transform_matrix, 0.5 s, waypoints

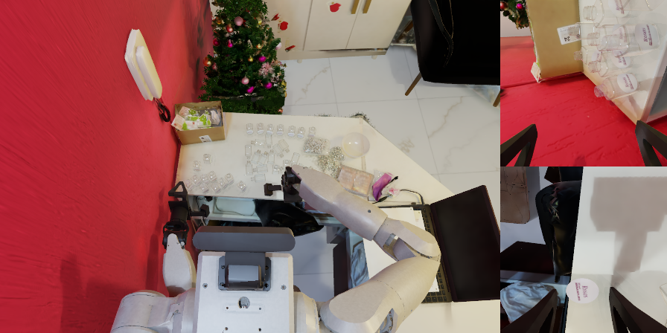R 472 -145 16, -1 0 -100, 99 10 -1, 47. L 444 260 100, 92 4 -39, -39 -1 -92, 90. Camera 20 -21 1372, 39 3 -92, 4 -100 -1
right matrix: -0.101 0.995 -0.015 0.472 0.995 0.101 -0.002 -0.145 -0.001 -0.015 -1.000 0.016; gripper: 0.047
left matrix: 0.041 -0.391 0.919 0.444 -0.999 -0.011 0.039 0.260 -0.005 -0.920 -0.391 0.100; gripper: 0.090

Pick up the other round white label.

right matrix: -0.103 0.994 -0.019 0.468 0.995 0.103 0.000 -0.146 0.002 -0.019 -1.000 0.006; gripper: 0.048
left gripper: 0.089
